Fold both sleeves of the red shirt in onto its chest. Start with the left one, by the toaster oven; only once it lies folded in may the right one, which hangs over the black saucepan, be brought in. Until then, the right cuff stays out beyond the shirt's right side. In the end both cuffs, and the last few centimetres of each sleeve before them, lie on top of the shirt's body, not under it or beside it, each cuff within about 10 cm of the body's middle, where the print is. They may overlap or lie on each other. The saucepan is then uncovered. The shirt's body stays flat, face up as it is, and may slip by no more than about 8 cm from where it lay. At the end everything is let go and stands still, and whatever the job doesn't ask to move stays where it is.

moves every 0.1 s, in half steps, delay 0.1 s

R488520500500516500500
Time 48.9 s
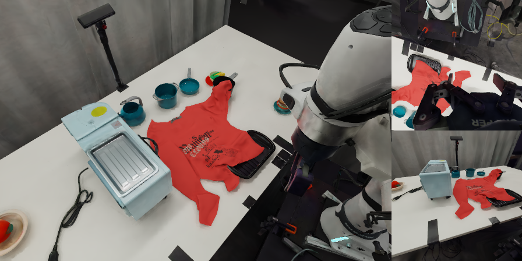C554 R553619306505600495459498409088e665564282

R476540501502532501500
R460564501502542501500
R449582499502546501500
R454574498500540500500
R452576498500538500500
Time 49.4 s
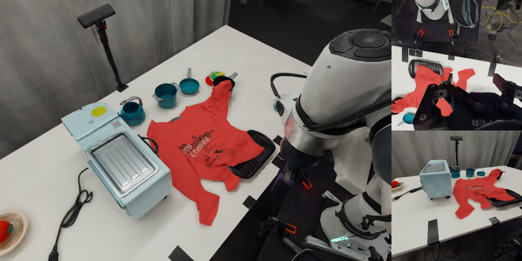C554 R548628306505600496443500418088e662563281

R449574499499538502500
R446576500500538504500
R444580499500538504500
R444584499501538503500
R446582497499538502500
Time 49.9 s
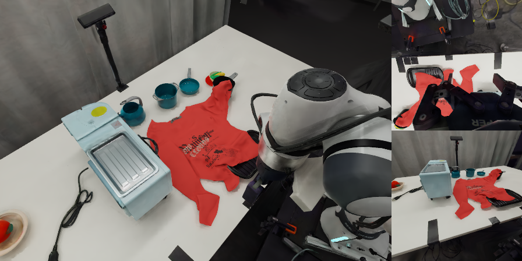C554 R540642306504600497427501432088e654560281

R444582499499540502500
R443582497499540502500
R444582499498540503500
R443582497498538503500
R444584499498540503500
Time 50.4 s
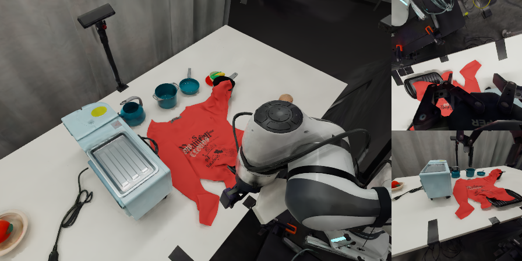C554 R531657306503600498413502451088e642557283

R444582499499538502500
R446584500499538502500
R447586502500538500500
R449584506502538501500
R448586508503538499500
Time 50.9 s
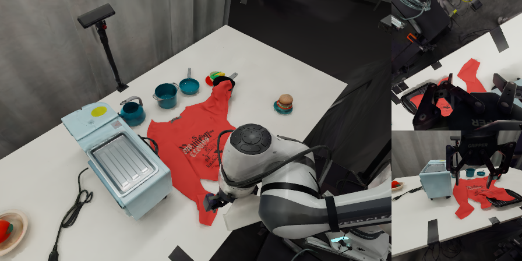C554 R522673305501600497404501472088e628555290

R449588506502536501500
R448586503502536501500
R448586501499536502500
R448586501499536502500
R451582500499534502500
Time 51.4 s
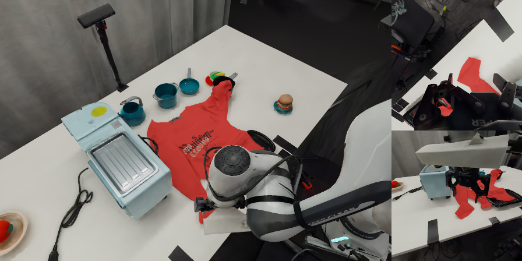C554 R516690306501600500400501495088e613556301

R459562498497526501500
R465552500496522502500
R469542504499520502500
R472538506501518503500
R477534502501516503500
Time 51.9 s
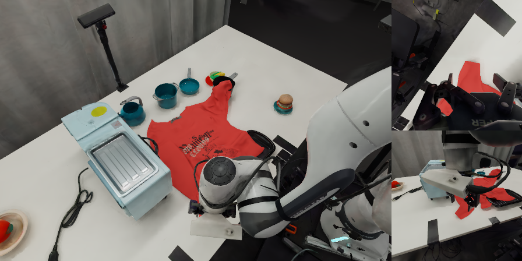C554 R512702306502600499401502511088e602561313

R478528501501514503500
R479524499501512503500
R480520502502510504500
R480518502502508504500
R480518502503508502500
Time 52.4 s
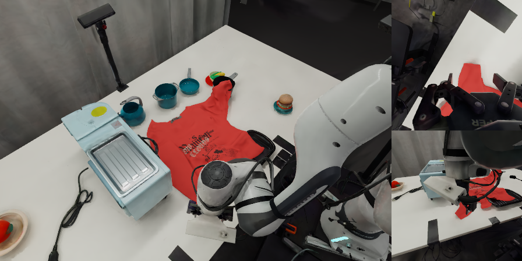C554 R511707306501600499402502518088e597563316

R483516501502508501500
R483512501501506503500
R483506501
R485502502
R486500503
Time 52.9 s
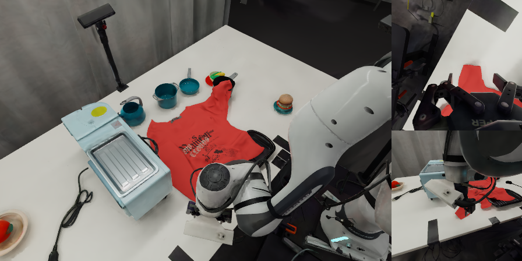C554 R511710306502600499402502521088e595565317

R486498503
R486498503
R487500502
R493500500
R496502500
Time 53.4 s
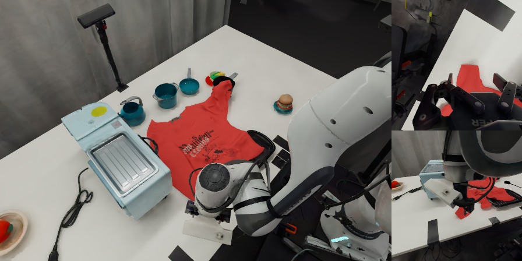C554 R509710306500600499402500522088e595565318

hold
hold
hold
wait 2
R501516503
R502532504
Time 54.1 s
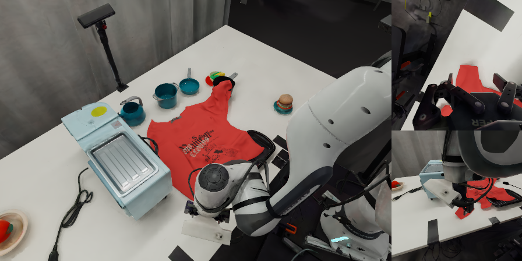C554 R509710306500600499402500522088e594565318

R504546505
R505550503
R504546500
R502536501
R500526500
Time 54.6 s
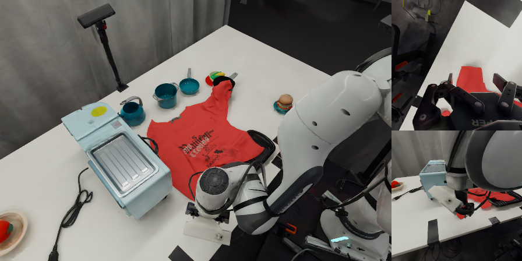C554 R510717307500600500402500522088e590568320

R497520501
R497512501
R497512501
R499514502
R499514502
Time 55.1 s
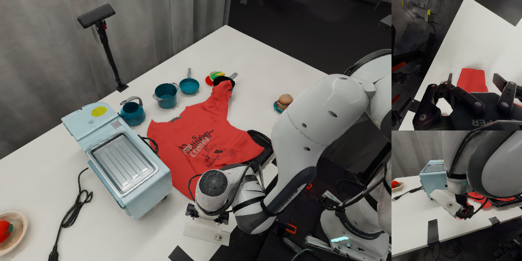C554 R510721308500600499402500522088e587571322

R500510500
R500506500
hold
hold
hold
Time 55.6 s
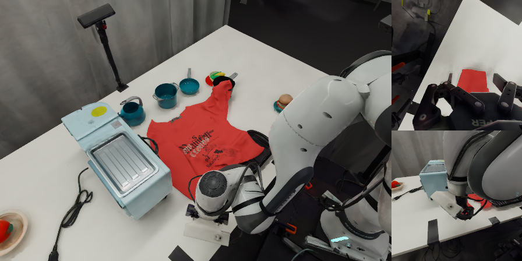C554 R510723308500600499402500522088e586571322

hold
R500498500500498500460
R500498500500498500460
R500498500500498500460
R500498500500498500460
R502500501500498500460
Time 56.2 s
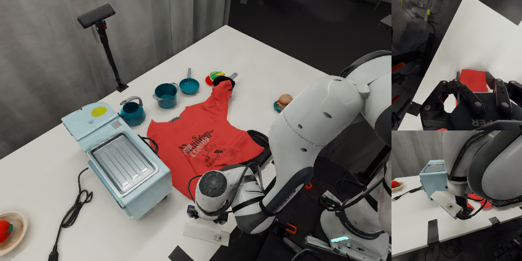C554 R510723308500600499402500522053e586571322

R502500501500498500460
R502500501501500498461
R507504500501500498477
R507504500499500497489
R507504500499500497489
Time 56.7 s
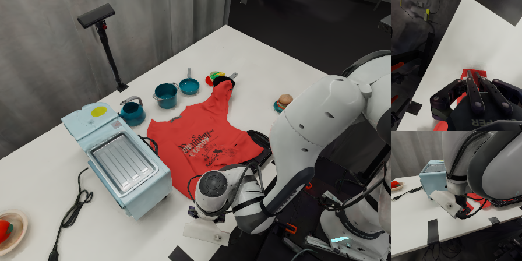C554 R509722308499600500402499521012e586571322

R507504500499500497489
R507504500
R507504500
R507504500
R507504500
R507504500
R507504500
R504504500
R504504500
R504504500
R504502500
R504502500
R503502499
R503502499
R503502499
R503502499
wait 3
R503474502
R503448507
R502410523
R498374541
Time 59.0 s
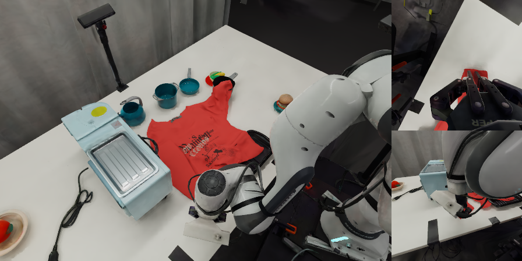C554 R510721308502600498402503521012e588570321

R494348571505500508490
R496374563507500507490
R500374575509500508490
R504386589506500506490
R505388609504500505490
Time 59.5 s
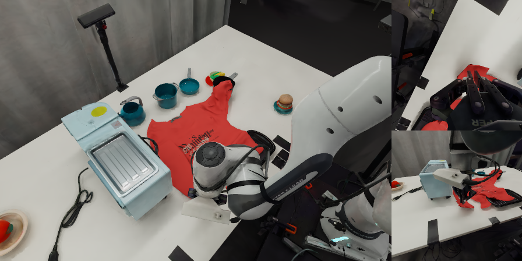C554 R510703318503600498402503521012e599563317

R503400617506502506490
R496414613505502508490
R492426603505502508490
R491444572503500507490
R490450574503502507490
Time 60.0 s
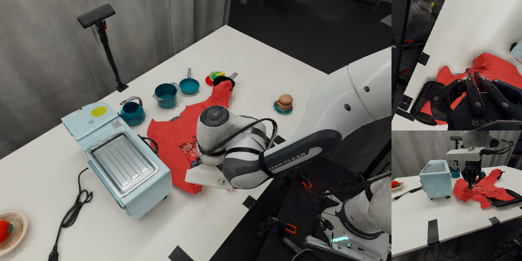C554 R512691338503600499402503521011e606559315

R489452578503502507490
R489452590503502507490
R488456577501502506490
R487464581
R485472585
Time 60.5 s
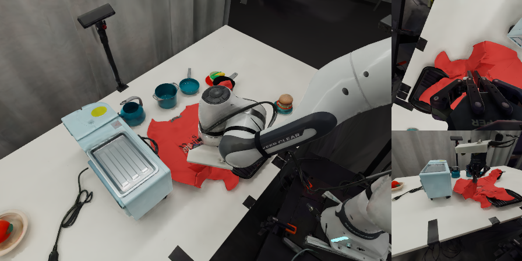C554 R513687352503600499402503521011e607559317

R482478594
R481482580
R481492584
R480496589
R480500601504498505490
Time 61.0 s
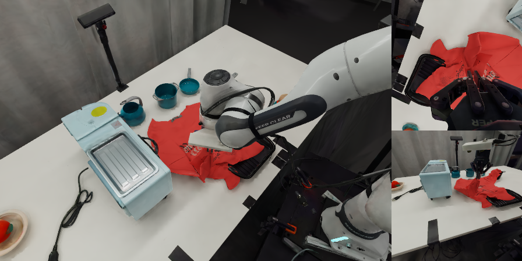C554 R514687365502600497402502522012e606561323

R481496587505498503490
R482504590507498504490
R481510592507498504490
R481518599507498504490
R480510586507498504490
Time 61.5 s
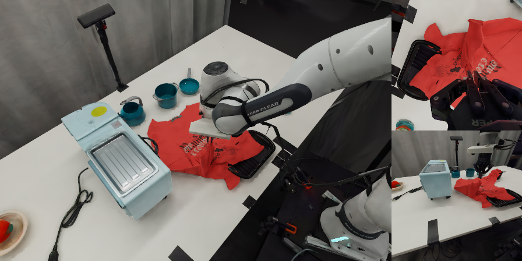C554 R514691378502600497402503522011e603565330

R477522587507498504490
R475530586507498504490
R475538590507498507490
R473528577507498507490
R474540573507498507490
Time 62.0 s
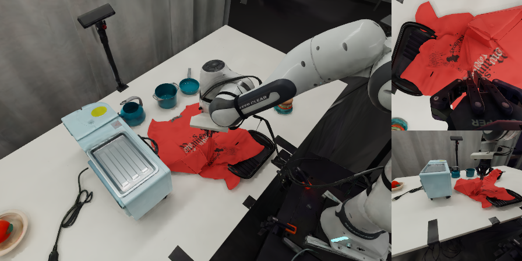C554 R515700390503600496402504522011e599571339

R474542564507498507490
R473544559509498508490
R475542555509498508490
R476536546509500505490
R477534537509500505490
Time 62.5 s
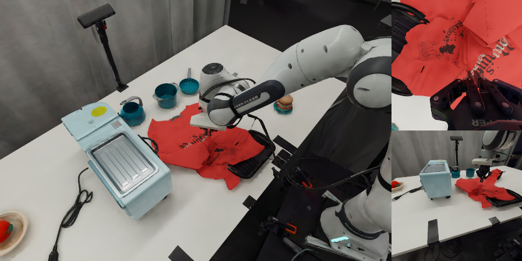C554 R515709398503600496402504522012e596577346

R474528531509498505490
R474526526510498506490
R474522524510498506490
R475518522509498505490
R474516519509500505490
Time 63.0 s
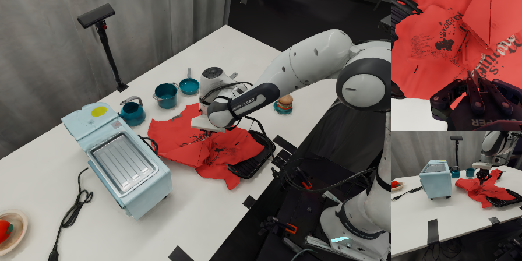C554 R515715400503600496402503522012e594580349

R474516519509500505490
R474516519509498505490
R475512517509498505490
R475508517509498505490
R476504516509498505490
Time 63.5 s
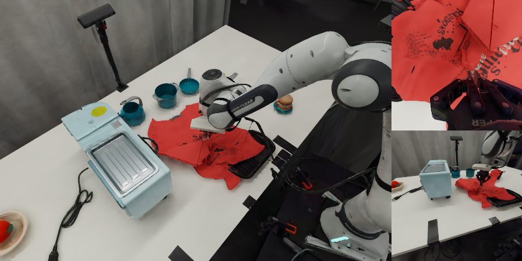C554 R515717401503600496402503522011e593582350

R476502516509498505490
R476502516509498505490
R476502516509498505490
R477502514509500505490
R479500515509500505490
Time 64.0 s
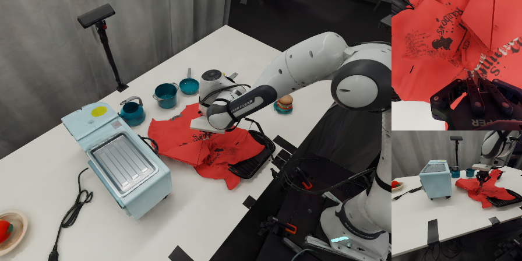C554 R514717401502600496402503521011e593582350

R479500515507500504490
R481500516507502504490
R482500514507502504490
R482500514507502504490
R484500514507502504490
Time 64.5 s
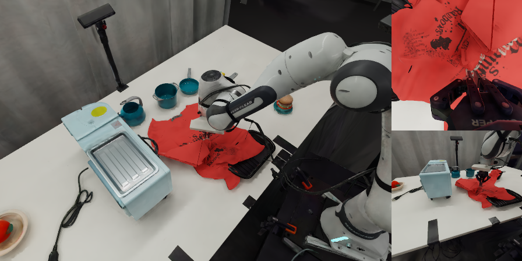C554 R514718401502600497402503520011e593582350

R484500514505502503490
R487500513505502503490
R488498511505504503490
R490498513505504503490
R490498513
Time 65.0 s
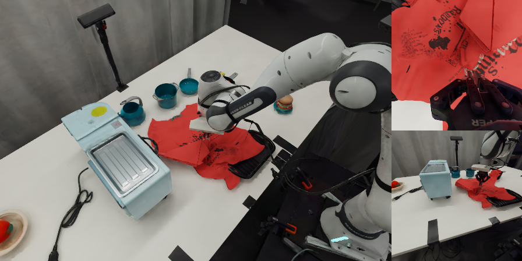C554 R513718401502600498402502520011e592582350

R491498511
R491498511
R491498511
R491498511
R491498511
R491498511
R491498511
R491498511
R491498511
R491496511503502502540
R494492510503502502540
R494482510502502501540
